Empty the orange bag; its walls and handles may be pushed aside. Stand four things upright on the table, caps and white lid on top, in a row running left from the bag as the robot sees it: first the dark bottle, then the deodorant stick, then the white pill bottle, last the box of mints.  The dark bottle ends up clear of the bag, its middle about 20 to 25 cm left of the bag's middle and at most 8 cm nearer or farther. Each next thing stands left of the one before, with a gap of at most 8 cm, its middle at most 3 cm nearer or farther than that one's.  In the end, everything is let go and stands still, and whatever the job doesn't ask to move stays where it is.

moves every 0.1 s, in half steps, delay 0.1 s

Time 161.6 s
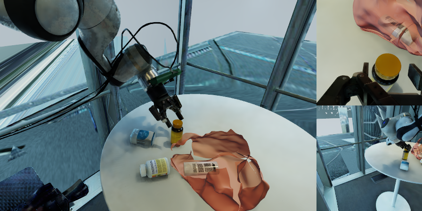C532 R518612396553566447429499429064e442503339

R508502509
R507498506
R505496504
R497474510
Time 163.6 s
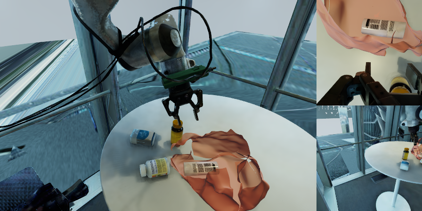C532 R527600379527593474404525490058e441483315

R482512421543542504500
R482512421543542504500
R483510424541542504500
R478504441528530504500
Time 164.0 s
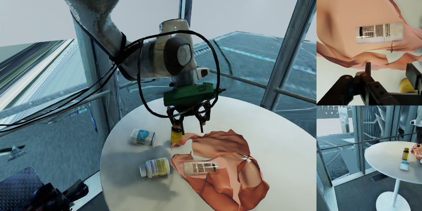C532 R530604370522597490404524515058e441480307

R476502447526526504500
R476502455524524503500
R477502458524524503500
R479500460518520503500
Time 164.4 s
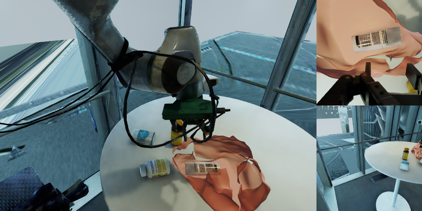C532 R530606365521598500407520529058e440478303

R480498463516518503500
R479496466514516502500
R480496471514514502500
R480496469513514504500
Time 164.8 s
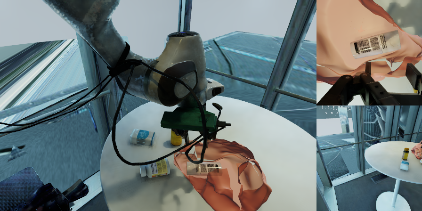C532 R531607361521598506409517538058e440478301

R480498469513512504500
R480496471511510503500
R477494479517550507500
R473492486524592511500
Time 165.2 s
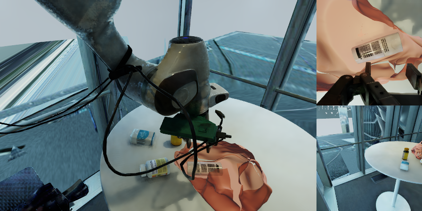C532 R532608358521597510414514549058e440477300

R474490490529628515500
R473488494532644518500
R473488494528634517500
R473488494527620514500
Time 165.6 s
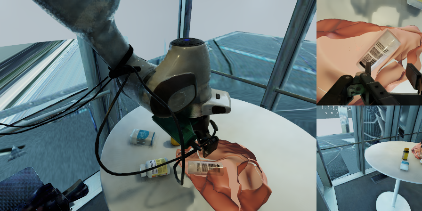C532 R532608358521597511461498592058e439477301

R473490492517580512500
R472492489510548507500
R472492488505522506500
R474492488503512503500
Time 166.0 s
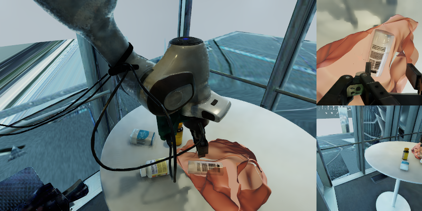C532 R532608358521597511493491599058e438477302

R474492490501506502500
R473492492
R475492492
R481494494
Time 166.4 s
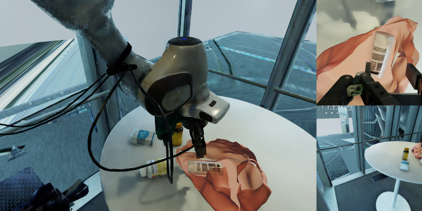C532 R530607358521597511496490599058e437476302

R489496497
R497498497
hold
R504504501
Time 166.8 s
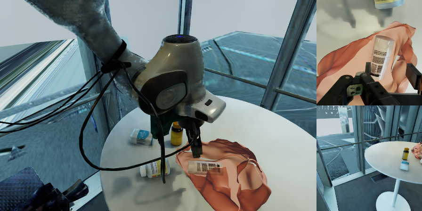C532 R528606357521597511496490599058e435475301

R504504501
R503504503
R503504503
R503504503
R503504503
R503504503
R503504503
R515506492497506503500
R526506483494514505500
R540510470492520506500
R550514465489524507500
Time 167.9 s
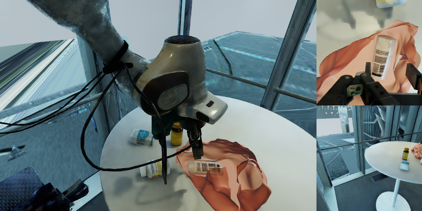C532 R530607355520598509501491600058e436476302

R554528472490518505500
R556540481493512504500
R544538505493506502500
R533532521493502502500
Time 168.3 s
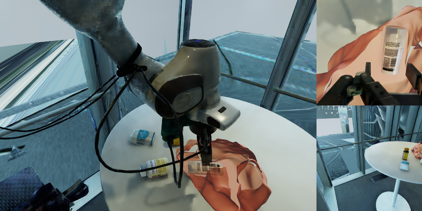C532 R537611352518598506508493599058e441479304

R521518534
R515506540
R509500540
R507496538
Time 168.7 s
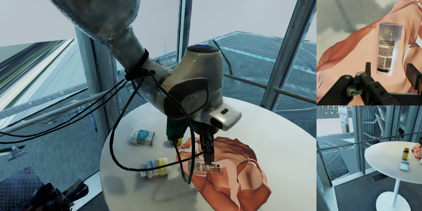C532 R539613358518598505508493599058e444482307

R508498536
R509498534
R508502528
R508506521496502499500
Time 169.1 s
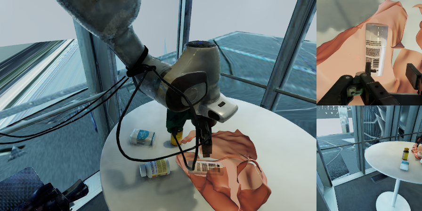C532 R539612364518598505508493599058e444483309

R508512500
R509514484499502498500
R510516474
R511514472
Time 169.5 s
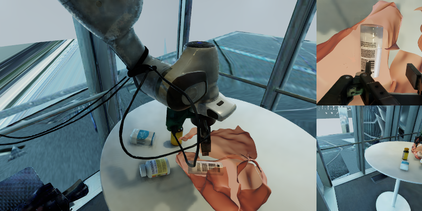C532 R539614365517598505509493599058e445484310

R508512473501500496500
R506512475
R504512474
R502512473503498497500
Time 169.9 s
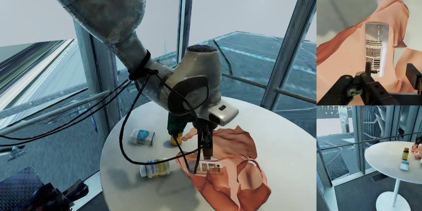C532 R540615362518598505511493599058e446484309

R499510477
R499508481501496496500
R499504489501494496500
R498502493501494496500
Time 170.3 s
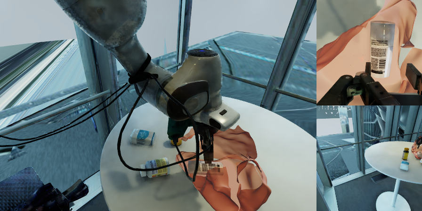C532 R540616360519598506511492599058e446484309

R498500493501494498500
R498500493
R498500493
R499498496
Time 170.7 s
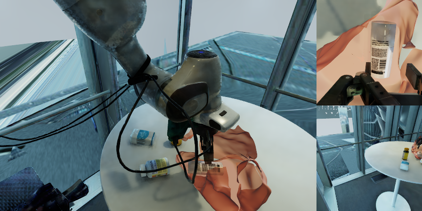C532 R540617359519598506510492599058e447484308

R499498498
R498496499
R498496501
R498496501
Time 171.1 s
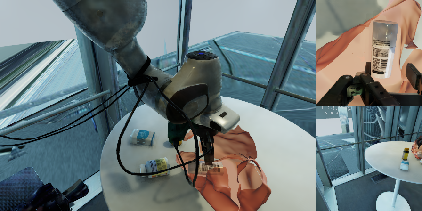C532 R540617359519598506508492599058e447484308

R498496499
R499496498
R499496498
hold
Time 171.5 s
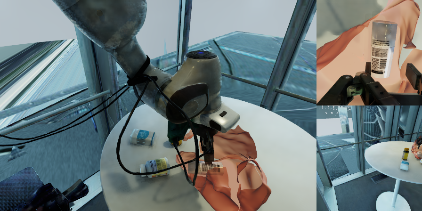C532 R540616359519598507508492599058e447484308

hold
hold
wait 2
R503518503497502497500
R507534506492502493500
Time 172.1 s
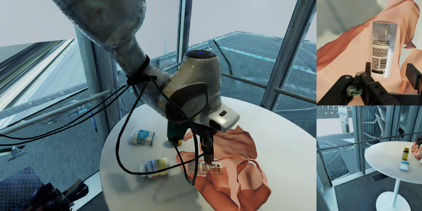C532 R540616359520598506508492599058e446484308

R510550509490504491500
R514562515489506488500
R516566517493506489500
R519566514494504492500
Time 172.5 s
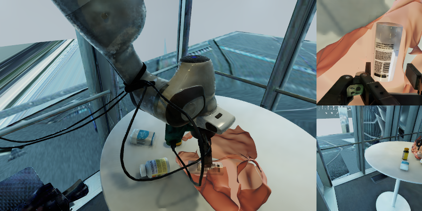C532 R539622359523597501508497600058e447486311

R524556511498504493500
R527548506497504495500
R529540507499504496500
R529534509
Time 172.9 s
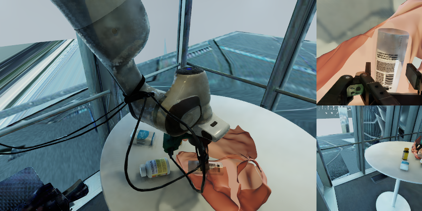C532 R540628358524597500509498600058e449489314

R526528512
R524524511
R522520511
R520516510
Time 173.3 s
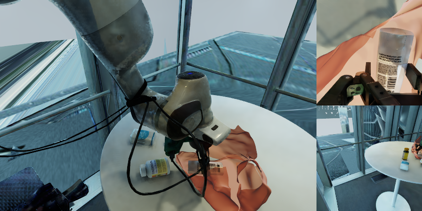C532 R540630358524597500509498600058e451491315

R520514510499502496460
R519514512499502496460
R516514511499502496460
R510512509499502498460
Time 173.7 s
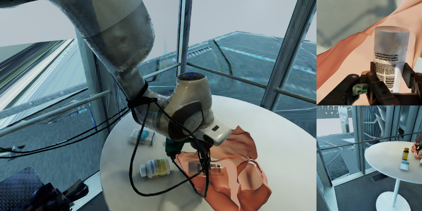C532 R542631359525597500509498600044e451492316

R505512506500500500460
R501512502500500500460
R498512499
R497512497
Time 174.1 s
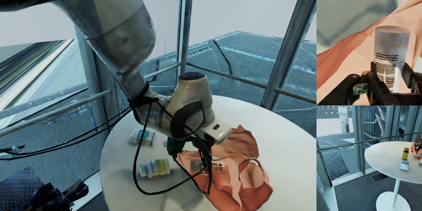C532 R543631360526596500510498600044e452493317

R495512496
R495510496
R493494488500500506490
R492476479501500511490
R488452469500500515490
R482428461501500519490
R469390464502498520490
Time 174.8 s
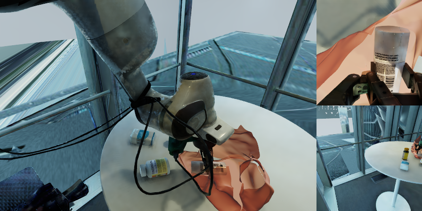C532 R544630358524597499511498599044e451491315

R456358472503496518490
R441336480504494516490
R439368486502494513490
R427370484502494513490
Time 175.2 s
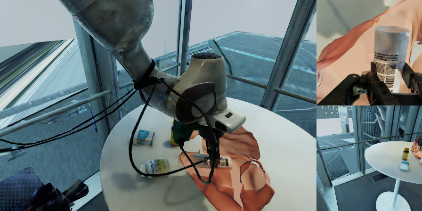C532 R543613355519598499512499599044e446484309

R412380492493488510490
R399378501484482510490
R394398518472476502490
R393420528464470495490
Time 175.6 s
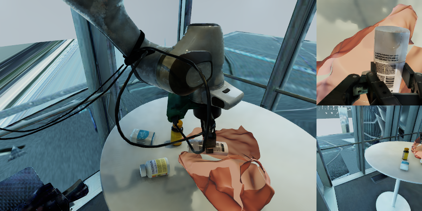C532 R536599357517598494506505600044e437478306

R397446536459470492490
R402462535455470489490
R409468531455470489490
R418464530453470488490
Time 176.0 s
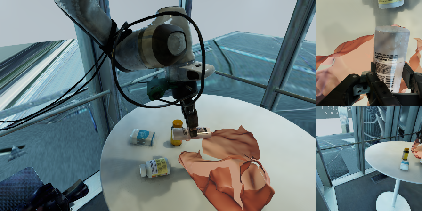C532 R523595366525594477491526596044e431475309

R422462529453470488490
R430460531454472486490
R440466540454472486490
R446472546452472486490
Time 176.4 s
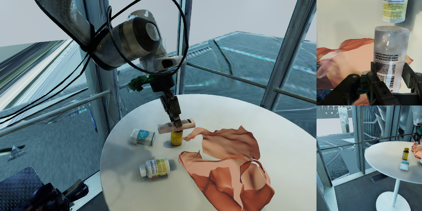C532 R512592372537585462479547586044e427476315

R459482554452472486490
R466490559452472486490
R476498566452472486490
R485504571452472486490
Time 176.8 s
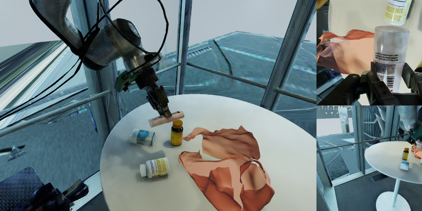C532 R506593382551571451472567569044e426481324

R490506574450474485490
R493508577450474487490
R495510580450472487490
R494508582449472489490
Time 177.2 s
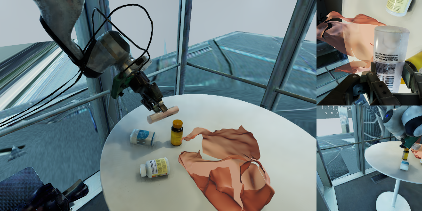C532 R504597394565554446471583548044e426491338

R494508582447472490490
R496506582447474490490
R497504579449476489490
R498502575451478489490
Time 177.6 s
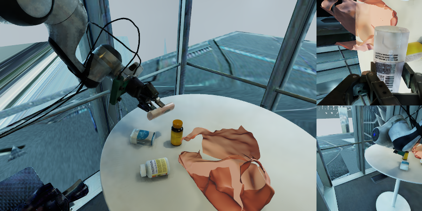C532 R503601407577536448472593524044e424503350

R500494548425472519490
R503484524398468547490
R507476506382468567490
R508468494406478555490
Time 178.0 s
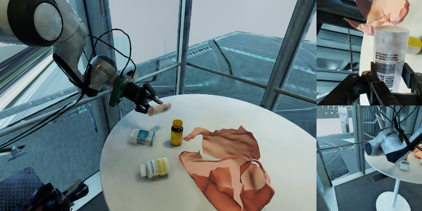C532 R502604414583526450460590481044e422513356

R505468491400476562490
R503472489389472569490
R502474486378468578490
R500476485404478563490
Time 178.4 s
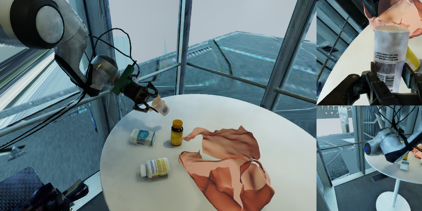C532 R503603414583525450445554436044e422514356

R515500479427484549490
R530522476443490537490
R542540473450492533490
R545550474457492531490
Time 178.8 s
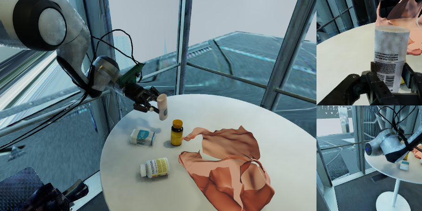C532 R506606412582524449444520419043e424516357

R537540482467494526490
R526532489477496520490
R514524496485498516490
R508518500490500514490
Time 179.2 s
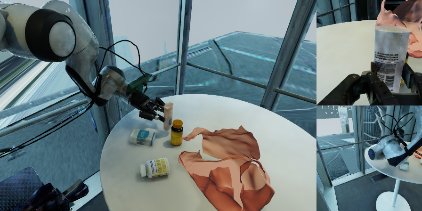C532 R510614410582524448446505416043e427521358

R506514502493500510490
R506510500493500510490
R506508500493502508490
R507506498495502509490
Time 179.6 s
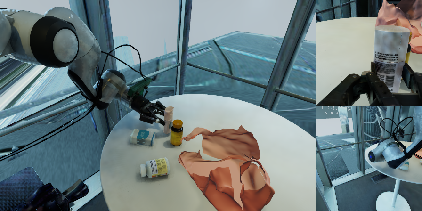C532 R510619410582524448446503416043e427524359

R507504498496502507490
R505504497496502507490
R505498497496502507490
R505492497496502507490
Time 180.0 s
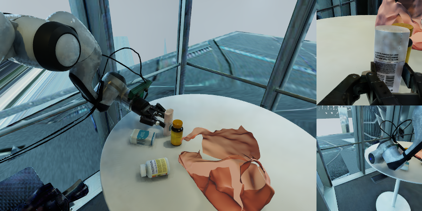C532 R510621410582524448446503416043e428526359

R507488498496502507490
R505484497496502507490
R505484497496502507490
R505484497496502507490
